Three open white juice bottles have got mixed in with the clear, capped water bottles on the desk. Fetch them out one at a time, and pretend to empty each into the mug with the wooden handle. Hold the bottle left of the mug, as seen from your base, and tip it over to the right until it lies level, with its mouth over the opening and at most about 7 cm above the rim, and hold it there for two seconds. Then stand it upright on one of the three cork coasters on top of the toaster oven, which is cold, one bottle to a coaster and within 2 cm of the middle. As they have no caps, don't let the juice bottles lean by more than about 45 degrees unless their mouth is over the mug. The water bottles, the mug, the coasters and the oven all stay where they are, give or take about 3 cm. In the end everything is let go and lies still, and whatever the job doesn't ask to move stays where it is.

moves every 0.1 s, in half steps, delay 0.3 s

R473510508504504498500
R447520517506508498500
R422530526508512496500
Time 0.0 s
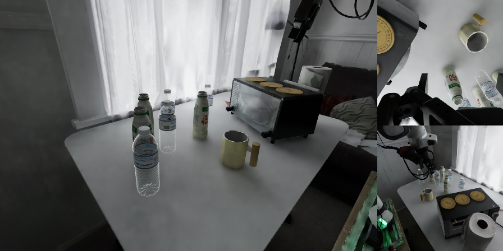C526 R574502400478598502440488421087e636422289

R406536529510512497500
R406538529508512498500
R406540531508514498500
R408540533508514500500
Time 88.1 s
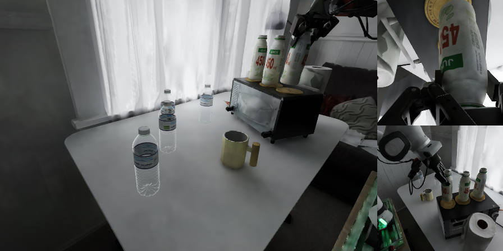C526 R598505433495587549400498492056e631420291

R505534512502492496490
R505528512500492496490
R505522512500494496490
R507518514502494496490
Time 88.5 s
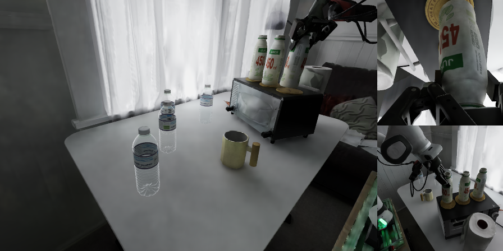C526 R598508434495587549400499491056e630420293

R505514514502494496490
R505514512502494496490
R505514512500494496490
R505514510500494496490
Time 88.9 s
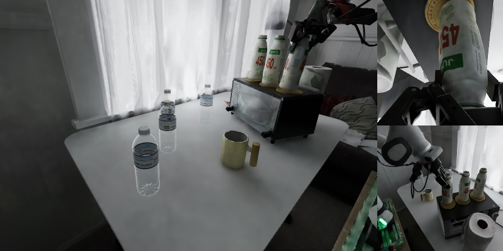C526 R598509434495587549400499492056e630420294

R506510508500494496490
R504504506
R502498504
hold
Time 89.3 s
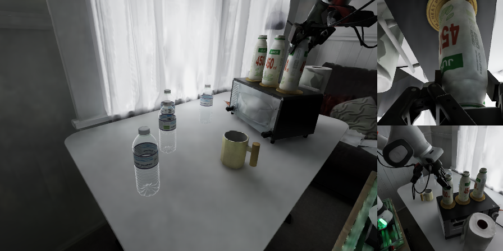C526 R599511435495587550401500489056e629419295

hold
hold
hold
R500498500500502500532
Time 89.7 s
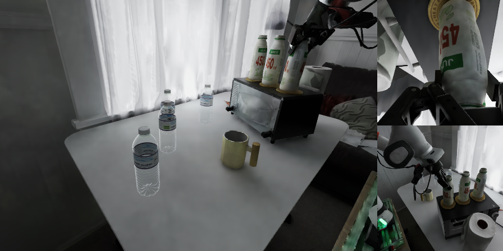C526 R599511435495587550401501488056e629419296

R500496500500502500532
R498498500500502500532
R498498498500502500523
R498498496498500500514
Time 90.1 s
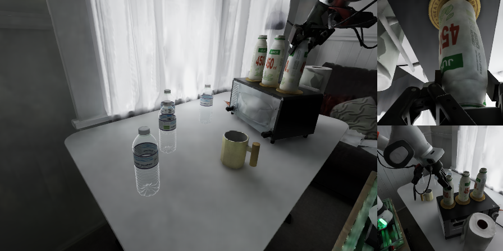C526 R599511435495586550401501488064e629419296

R498498496
R499476488
R499456480
R500420466
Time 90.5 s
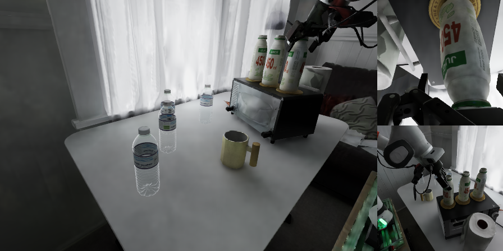C526 R599510436495586550401501488087e629419295

R499392454
R499376446
R499374440
R497414450
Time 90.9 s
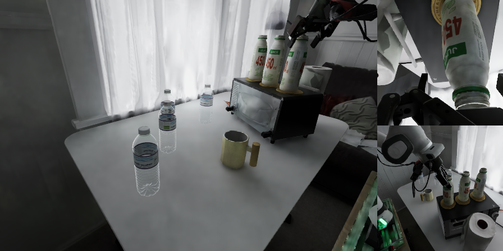C526 R600503435497587550401503489087e631421291

R494452462
R492486473498498504500
R489502481496498504500
R487508483496498504500
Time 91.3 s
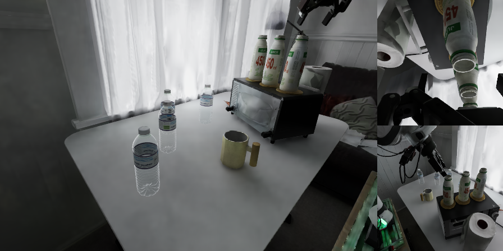C526 R601487430497586551401503489087e635424283

R489508483496498504500
R491506485
R495504488
R498500492
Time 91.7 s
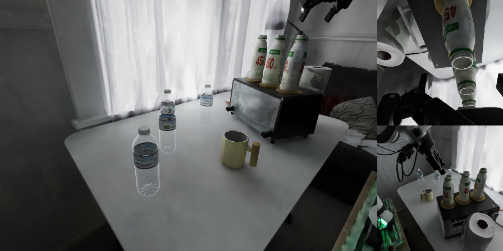C526 R600486429496586551401502489087e635425281

R502498494
R502498496
hold
hold
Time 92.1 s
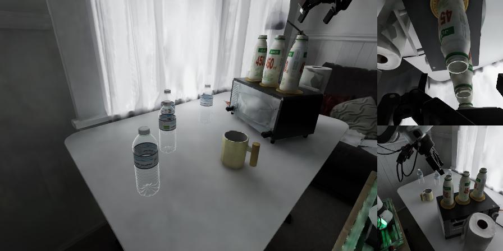C526 R600487427495587550401501489087e635425281

hold
hold
hold
hold
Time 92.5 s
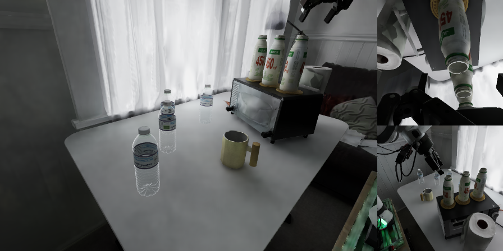C526 R600487427495586550401500488087e636425280

hold
hold
hold
hold
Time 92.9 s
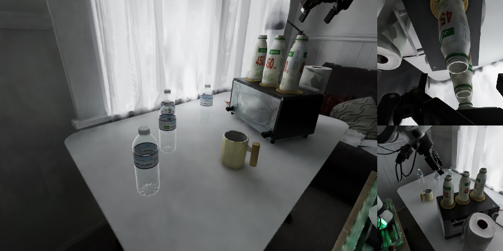C526 R600487427495586550401500488087e636425280

hold
hold
hold
hold
